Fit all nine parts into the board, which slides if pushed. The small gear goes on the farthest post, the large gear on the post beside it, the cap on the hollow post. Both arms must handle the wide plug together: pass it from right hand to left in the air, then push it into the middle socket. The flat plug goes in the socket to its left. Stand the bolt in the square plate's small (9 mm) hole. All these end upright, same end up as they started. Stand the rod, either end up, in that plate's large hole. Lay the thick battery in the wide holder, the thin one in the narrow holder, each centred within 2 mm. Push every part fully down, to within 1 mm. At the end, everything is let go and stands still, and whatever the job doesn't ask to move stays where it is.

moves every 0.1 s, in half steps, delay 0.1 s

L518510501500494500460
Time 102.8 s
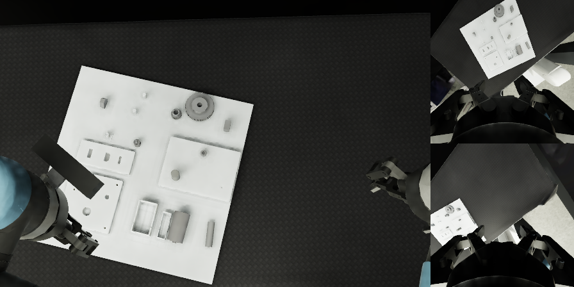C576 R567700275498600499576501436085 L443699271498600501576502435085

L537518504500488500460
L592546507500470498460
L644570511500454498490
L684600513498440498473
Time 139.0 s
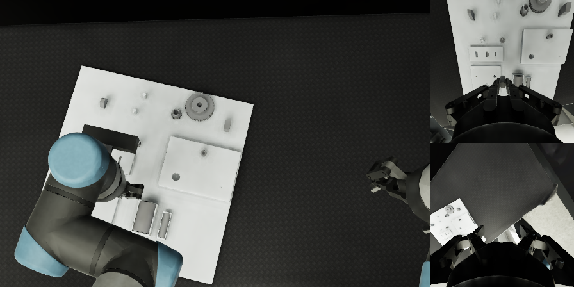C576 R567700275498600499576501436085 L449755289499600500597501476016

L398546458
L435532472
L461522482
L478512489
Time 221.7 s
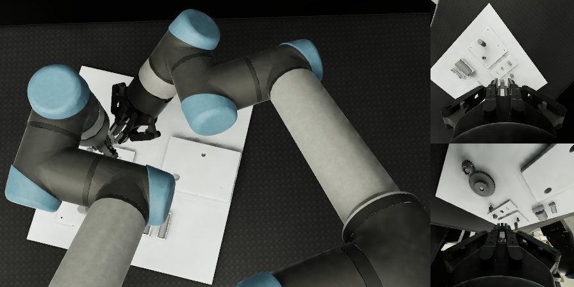C576 R452752316446575462557500418011 L446747312500600501443499582026

L497512496
L497514496
L497514496
L497514496
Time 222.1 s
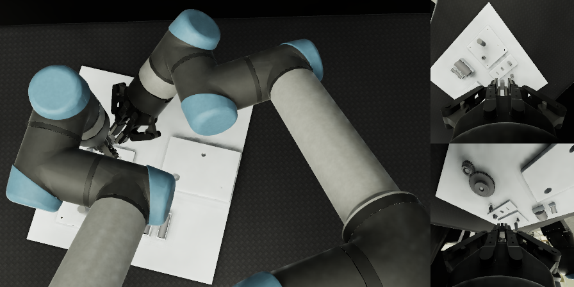C576 R452752316446575462557500418011 L446748312500600501443499582026

L497514496
L497512496
L497512496
L497512496
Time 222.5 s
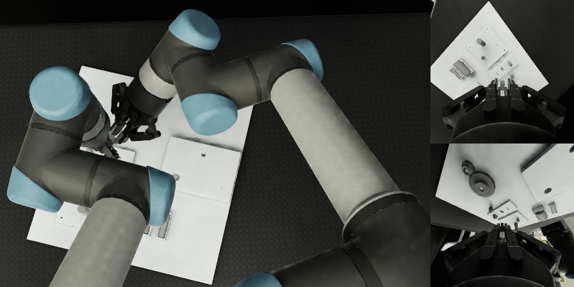C576 R452752316446575462557500418011 L446749312500600501443499582026

L498512498
L498510498
L498508498
L497506496498502500474
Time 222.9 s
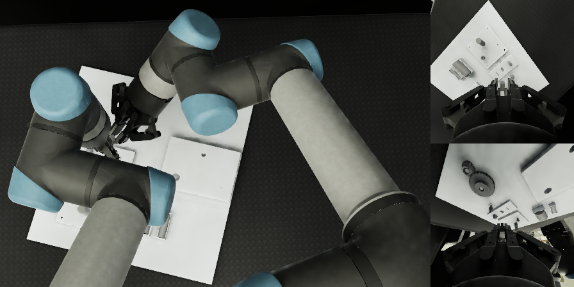C576 R452752316446575462557500418011 L446750312500600501443499582026

L497506496498502500474
L497504496498502500474
L499504496
L500502498498500500487
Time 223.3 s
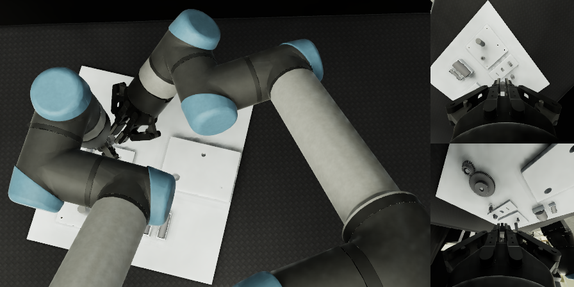C576 R452752317446575462557500418011 L446750312500600500443500582013

L500502498500500500489
L498502498500500500489
L498502498500500500489
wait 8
R500498498500500500519
R500498498500500500519
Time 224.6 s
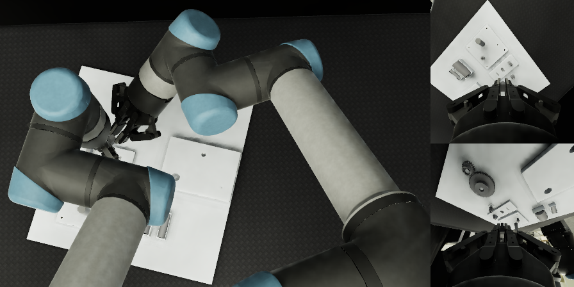C576 R452752317446575462557500418011 L446750312500600500444500583012

R500498498500500500519
R500498498500500500519
R507488505500500500508
R514478510
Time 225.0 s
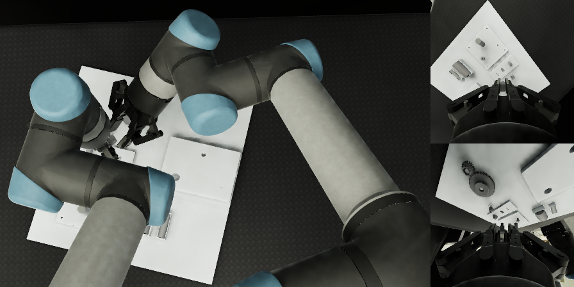C576 R452752316446575462557500418030 L446751312500600500444500583012

R523466515502500498500
R530458522505500495500
R550430536512500486500
R569404550517500479500
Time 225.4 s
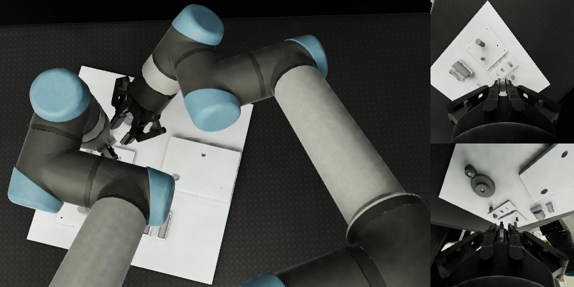C576 R454749318446576462557499418030 L445751312500600500444500583012

R587380561520500472500 L500500498500488500490
R596364570523500468500 L497500496498478500490
R603356573525500466500 L492510489498448500490
R607352574525500466500 L487522482498422500490
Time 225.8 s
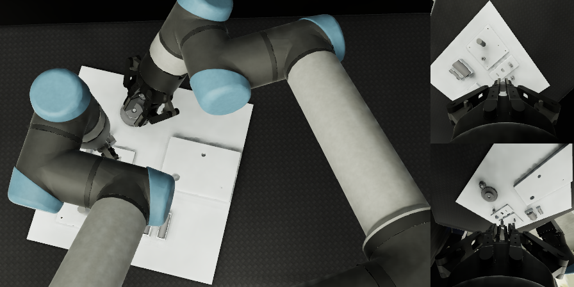C576 R462739323453582467557500418030 L445751312500600500442500581012

R609352576525500466500 L484554476498400500490
R609350576525500466500 L482584475498386500490
R593374562522500470500 L484586478498398500490
R575396551518500475500 L487578482500416500490
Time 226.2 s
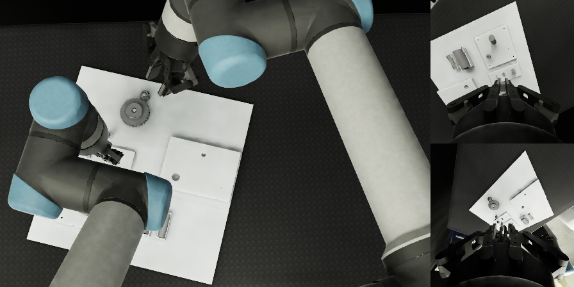C576 R474722332466591476557500418030 L444755309500600499418500558012

R550428532512500484500 L492554487500444500490
R532454521509500491500 L495534493500466500490
R518472511505500495500 L499518496500482500490
R509484507 L500508498500492500490
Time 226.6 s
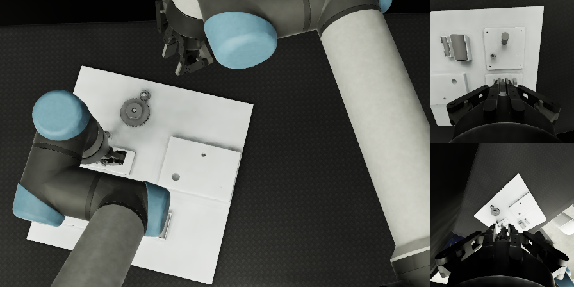C576 R483711338475595482557499418030 L442764307500600499404500527012

R505488503
R502492502
R502494502
R502496500
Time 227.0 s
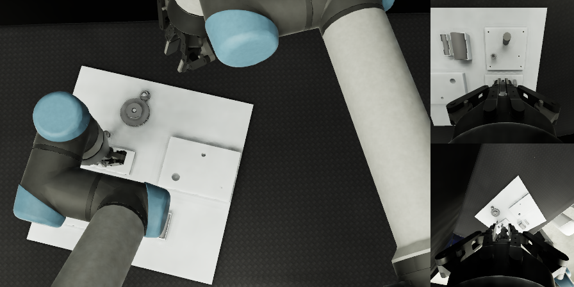C576 R483710339476595483557500418030 L442765307500600498403500525012

hold
hold
hold
hold
